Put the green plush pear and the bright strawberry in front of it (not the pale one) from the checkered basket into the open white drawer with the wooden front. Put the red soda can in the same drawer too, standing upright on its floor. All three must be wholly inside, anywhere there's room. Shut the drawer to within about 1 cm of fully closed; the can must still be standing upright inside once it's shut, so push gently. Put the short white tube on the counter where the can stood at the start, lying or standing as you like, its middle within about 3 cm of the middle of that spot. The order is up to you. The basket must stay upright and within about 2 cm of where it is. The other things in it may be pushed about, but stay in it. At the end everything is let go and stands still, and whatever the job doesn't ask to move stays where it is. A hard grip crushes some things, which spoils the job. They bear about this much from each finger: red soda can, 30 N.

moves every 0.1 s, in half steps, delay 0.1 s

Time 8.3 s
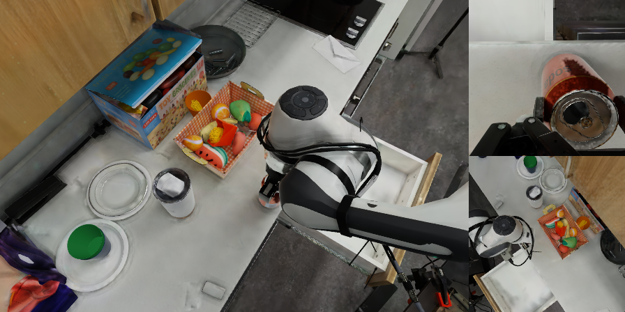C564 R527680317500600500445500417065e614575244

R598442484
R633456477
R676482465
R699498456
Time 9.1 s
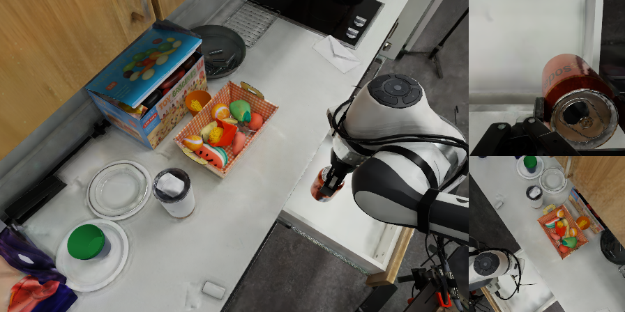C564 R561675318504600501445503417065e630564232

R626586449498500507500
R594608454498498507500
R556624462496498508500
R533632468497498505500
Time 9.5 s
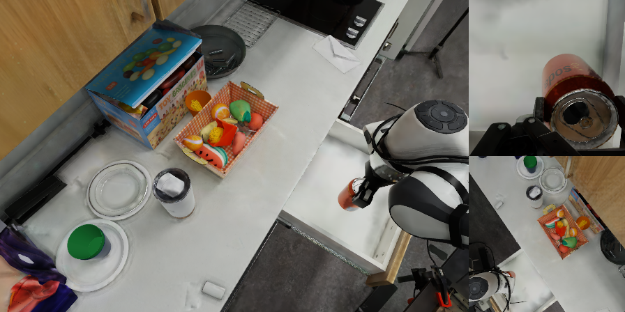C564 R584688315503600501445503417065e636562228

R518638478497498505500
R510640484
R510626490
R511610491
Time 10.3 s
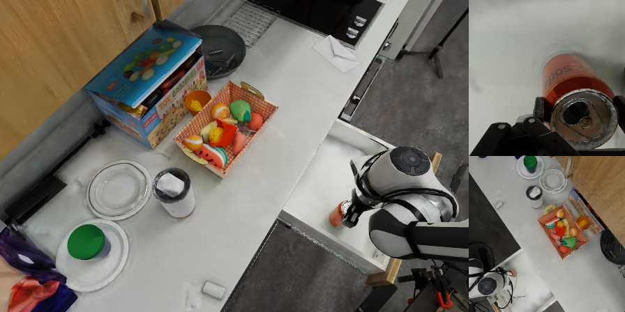C564 R586721311501600499445500417065e628570245

R509498498
R510498497
R510498497
R510498497
R509498495
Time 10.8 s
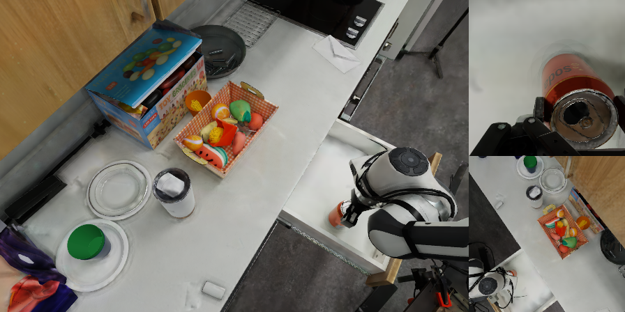C564 R586721312501600499445500416065e627571245

R509498495
R508498494
R505498493
R504498492
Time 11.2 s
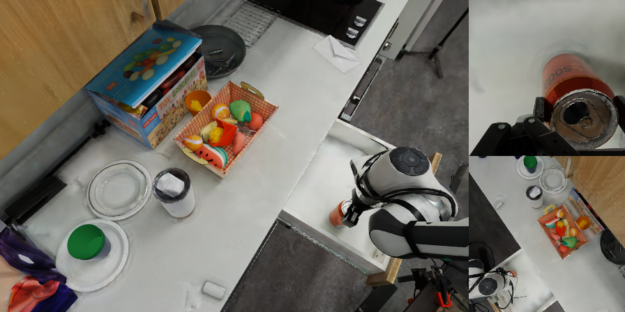C564 R587721312501600500445500416065e628571246

R502496493
R502496493
R502496493
R501496494
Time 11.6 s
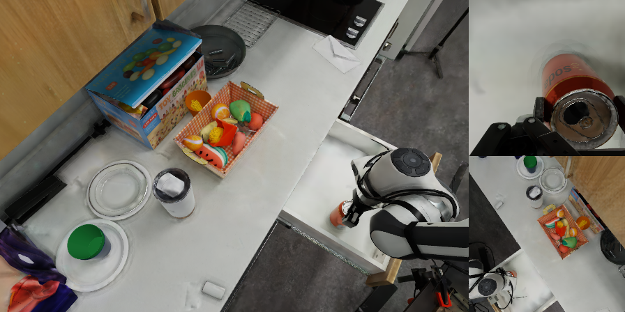C564 R587721312501600500445500416065e628571245

R500496497
hold
R498496501
R500498503
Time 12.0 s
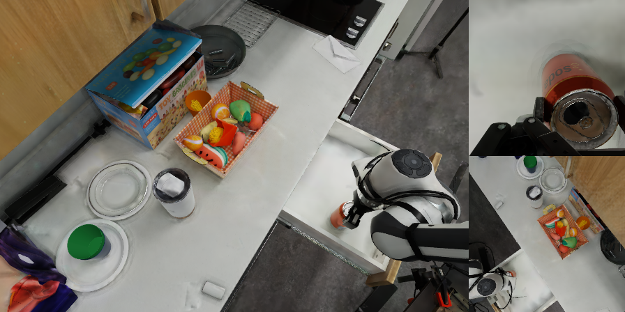C564 R587721311501600500445500416065e628570245

hold
hold
hold
R498498501500500500522
R498498501500500500522
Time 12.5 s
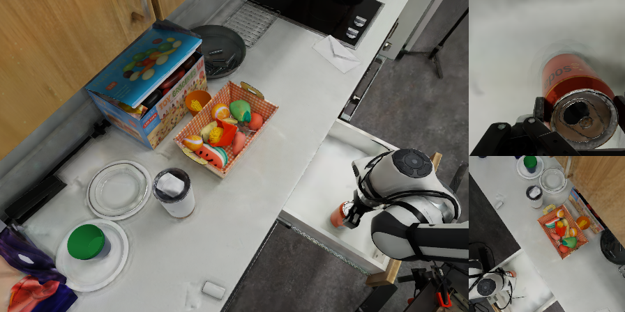C564 R587721311501600500445500416065e628570245

R498484501500500500522
R498468501500500500511
R500438500
R502414496
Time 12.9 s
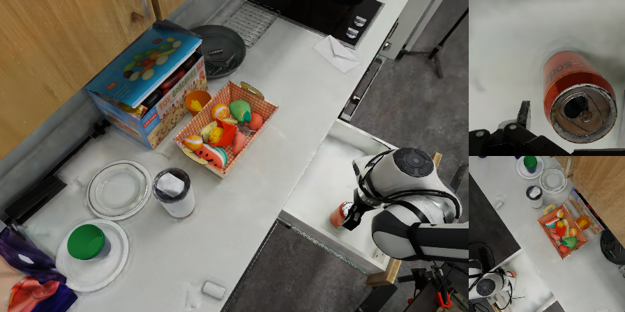C564 R587720312500600501445501416087e629570244

R499380493497498500500
R495356491497496500500
R448366465497494503500
R399384440495494504500
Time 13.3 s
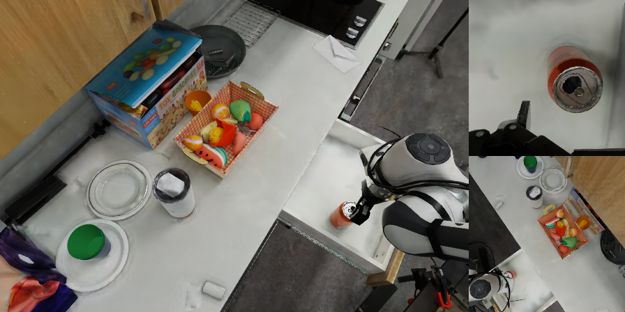C564 R587703312502600501447502415087e633564234

R351426415495492504500
R322462402494494505500
R308488398493494504500
R307500402493496504500
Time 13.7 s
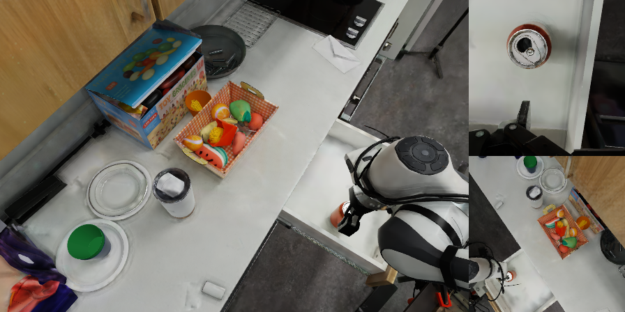C564 R569690301502600503453504412087e634561224

R307504409491496502500
R307508415491496502500
R306512418492494499500
R306514421493494498500
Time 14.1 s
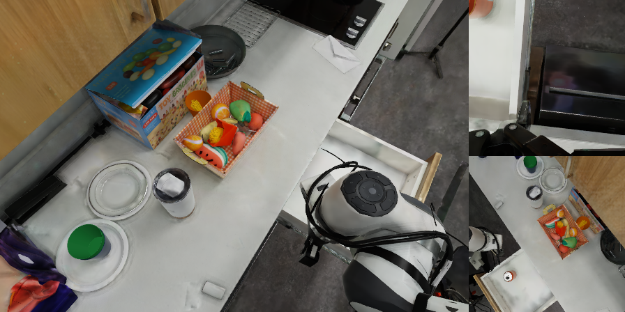C564 R544687285499600503457502410087e628562224

R305514419495494497500
R302514419495494497500
R313514423495494497500
R323516428495494497500
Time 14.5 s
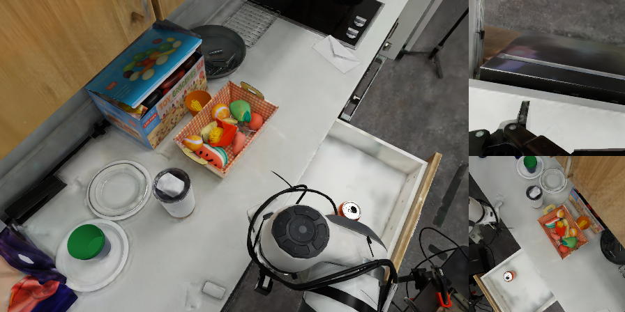C564 R521686273499600502462502408087e619567228

R347518442495496497500
R366520452495498497500
R394520465
R414520474
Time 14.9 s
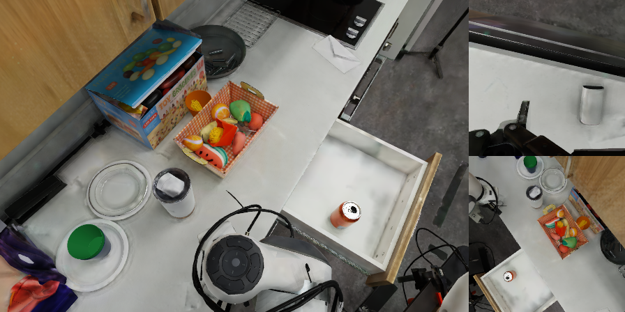C564 R498685262499600501467501406087e606574232

R442520486
R462520492
R475520495
R481518495
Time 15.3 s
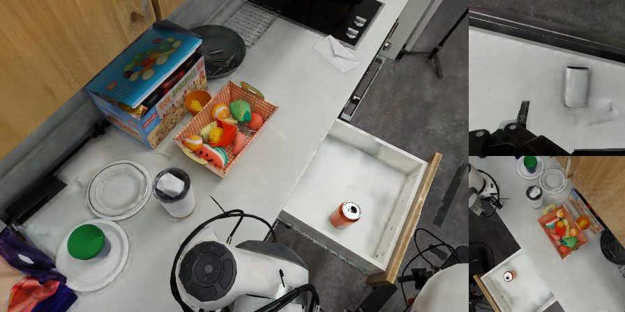C564 R492686260499600500467500406087e601578233

R482518497
R483518495
R482516497
R485512497
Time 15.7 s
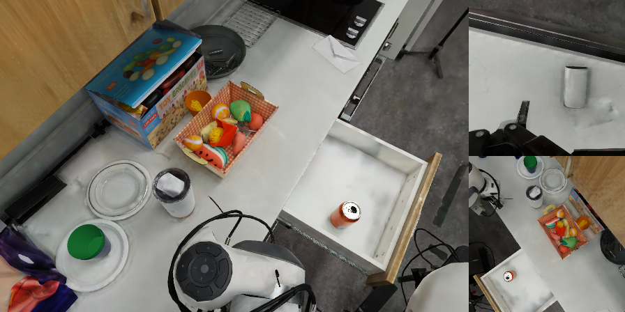C564 R491687259500600500466500406087e600579233

R490508500
R497500503
R503496503
R504494502
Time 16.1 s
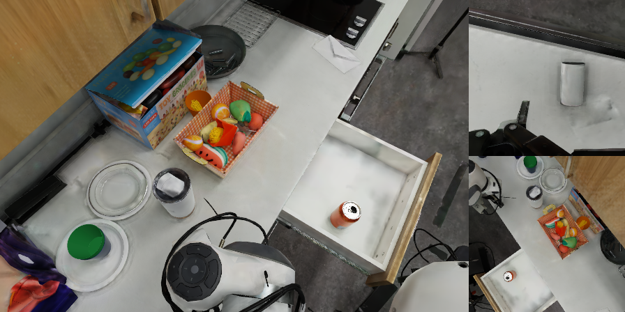C564 R489689259501600499465499406087e598582234

R506494501
R504496499
R506496498
R506496498
R506496498
R506496498
R506496498
R506498498
R506500498
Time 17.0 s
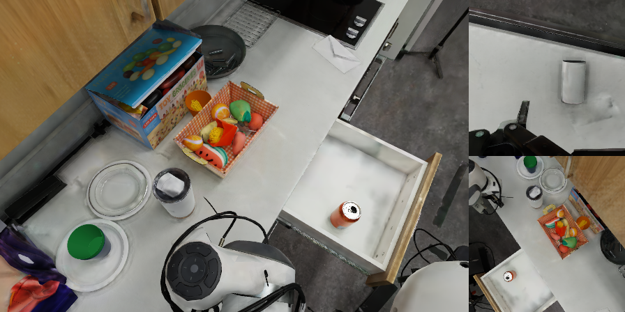C564 R489688259501600499465500406087e598581234

R506502498
R504502499
hold
hold
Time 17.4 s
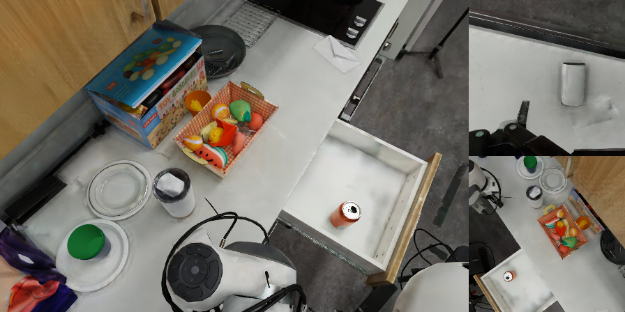C564 R490688259501600500465500406087e598581234

hold
hold
R497514500500500500465
R496526498500500500465
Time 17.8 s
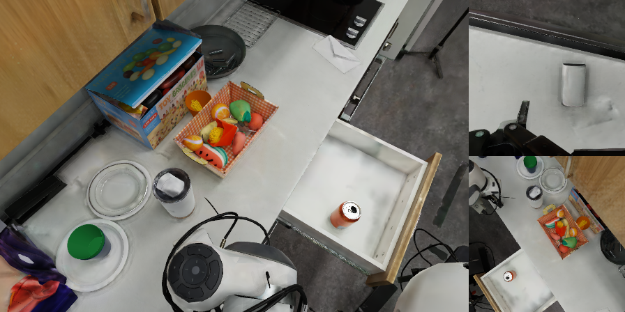C564 R490688259501600500465500406087e598581234

R495546497500502500465
R489564496501502502481
R485576497
R482582497
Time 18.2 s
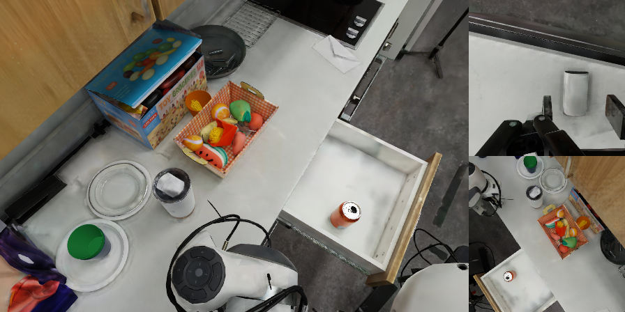C564 R491691259502600500465500406052e598581234

R482572500
R482560500
R483540501
R483524501
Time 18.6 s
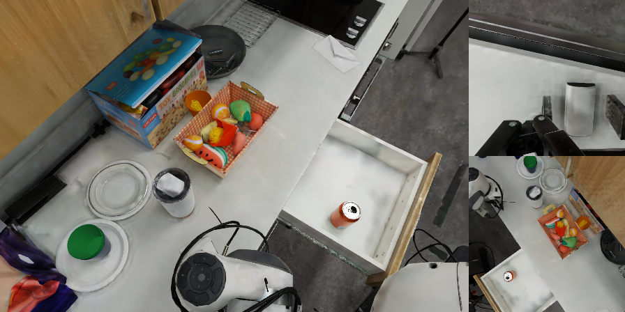C564 R491701258502600500465500406053e595584235

R483514501
R483510501
R483510501
R483510501
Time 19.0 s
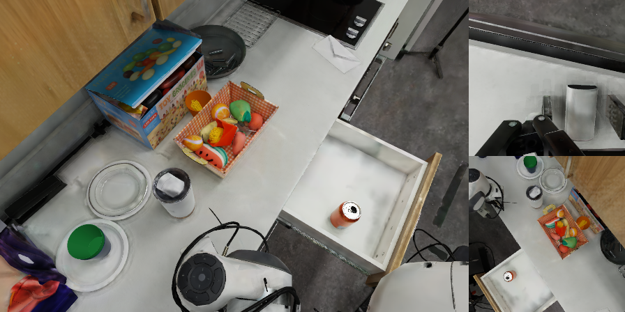C564 R491702258502600500465500406053e595585235

R486510501
R487510503
R490506503
R490502503
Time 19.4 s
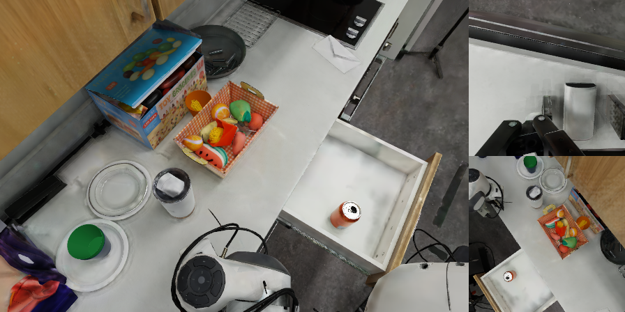C564 R490704258501600500465501406053e594586236

R494500502
hold
hold
hold
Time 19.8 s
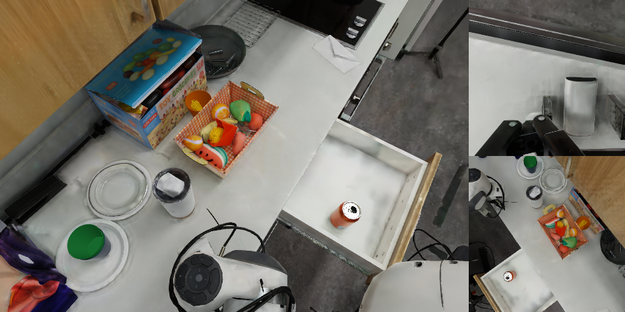C564 R489704258501600500464500407053e593587236

R504498499
R504498499
R504498499
R504498499
R504498499
R504498499
R504498499
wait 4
R500498500500500500460
R500498500500500500460
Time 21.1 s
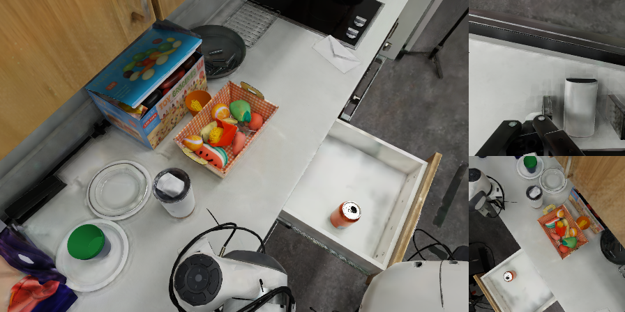C564 R489704258501600500464500407053e593587236

R500498500500500500460
R500498500500500500463
R500498500500500500473
R500498500500500500473
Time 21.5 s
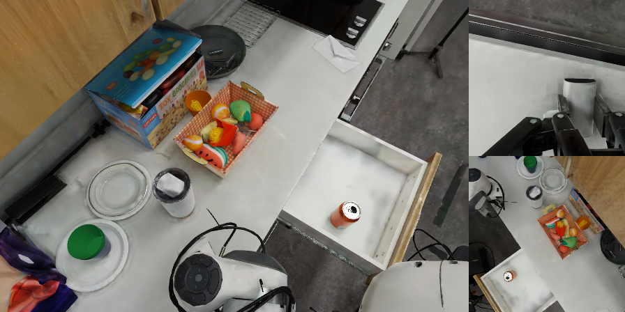C564 R489704258501600500464500407027e593587236

R500498500500500500473
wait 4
R500484500498508501490
R501466502498514501490
R514444517498526501490
R524426532498536501490
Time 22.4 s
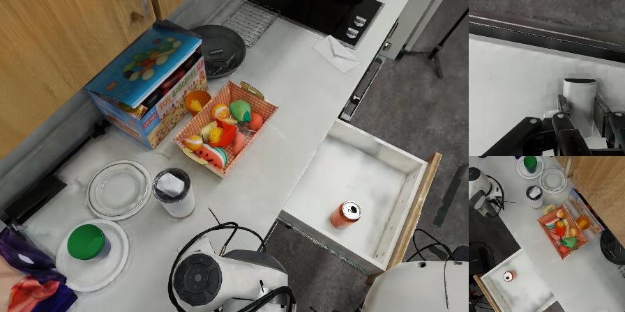C564 R489703259501600500462501407027e594586236

R549438566497548500490
R570456592494558502490
R593482620493566504490
R610500638491574505490
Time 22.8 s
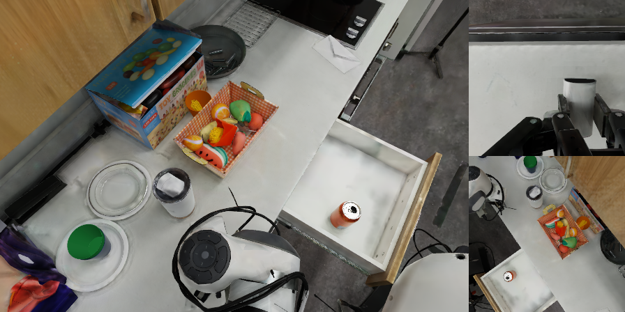C564 R494692270502600504441504419027e599581235

R616508643491578505490
R614508642492580506490
R605506631494576508490
R594506622495574509490
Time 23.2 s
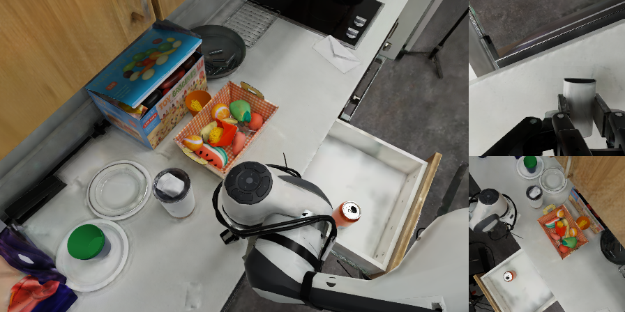C564 R511692294504600502415504447027e605579240

R578514602495560509490
R564522585496550508490
R543546556495532509490
R526568535495518509490
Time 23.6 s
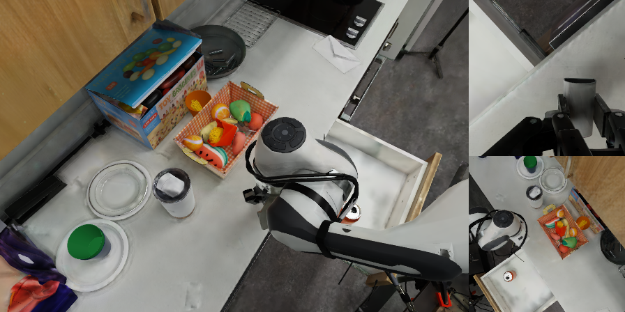C564 R525692312504600502404504474027e608579244

R507578515494510508490
R498578504494506508490
R492558499494504508490
R489536499496504508490
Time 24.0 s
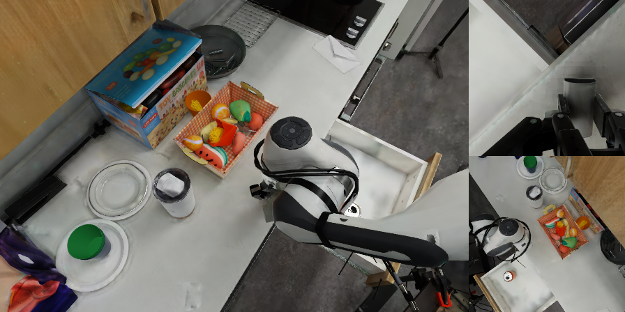C564 R528699315504600501403504478027e608581246

R492520499496504508490
R492512499496504508490
R492512499496504508490
R492512499496504508490
